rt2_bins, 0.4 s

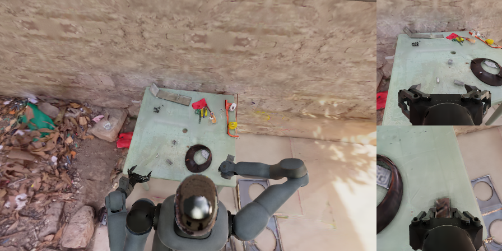R 389 -209 16, 25 -7 -97, -24 -97 0, 33. L 303 321 182, 79 -24 -56, -27 -96 3, 103. Camera -87 25 1430, 51 4 -86, 10 -99 2

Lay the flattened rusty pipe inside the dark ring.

0 134 140 162 129 128 158 255 128 128 128 128 128 128 0
